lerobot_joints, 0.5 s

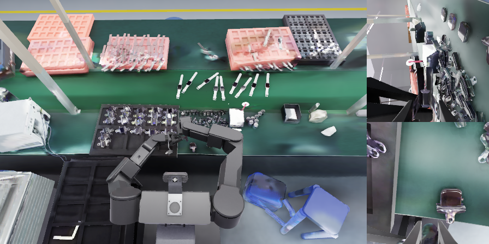R joints -69 13 88 -81 -80 -58 79, 479 -28 128, 0 0 -100, 18 -98 0, 15. L joints 28 -23 -43 82 -63 -7 46, 447 -1 128, 17 -97 -18, -3 18 -98, 22. Camera -86 -47 1352, 47 3 -88, 2 -100 -2
{"right_j1.pos": -69.3, "right_j2.pos": 12.9, "right_j3.pos": 88.1, "right_j4.pos": -80.9, "right_j5.pos": -80.1, "right_j6.pos": -58.5, "right_j7.pos": 78.7, "right_grip.pos": 15, "left_j1.pos": 27.9, "left_j2.pos": -22.7, "left_j3.pos": -42.8, "left_j4.pos": 81.9, "left_j5.pos": -62.8, "left_j6.pos": -6.8, "left_j7.pos": 45.9, "left_grip.pos": 22}

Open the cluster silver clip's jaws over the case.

{"right_j1.pos": -75.3, "right_j2.pos": 12.3, "right_j3.pos": 91.5, "right_j4.pos": -79.6, "right_j5.pos": -88.1, "right_j6.pos": -58.0, "right_j7.pos": 76.8, "right_grip.pos": 27, "left_j1.pos": 27.8, "left_j2.pos": -22.8, "left_j3.pos": -42.8, "left_j4.pos": 82.1, "left_j5.pos": -62.8, "left_j6.pos": -7.0, "left_j7.pos": 45.8, "left_grip.pos": 0}
